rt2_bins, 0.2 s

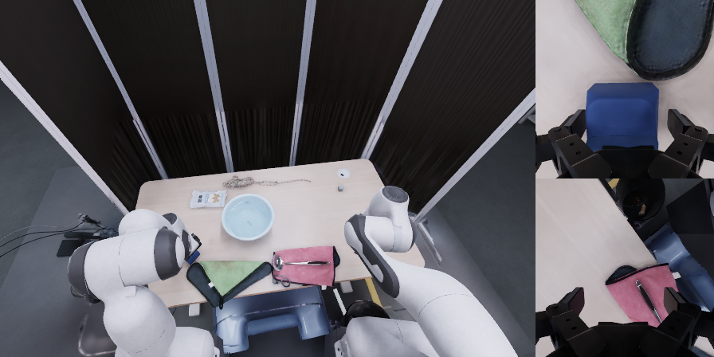R 325 -330 257, 1 -1 -100, -86 51 -1, 85. L 392 395 25, -1 1 -100, -80 60 1, 85. Camera -59 37 1149, 62 -2 -78, -3 -100 0

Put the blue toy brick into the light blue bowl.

0 128 128 128 128 128 128 1 128 128 128 128 128 128 0
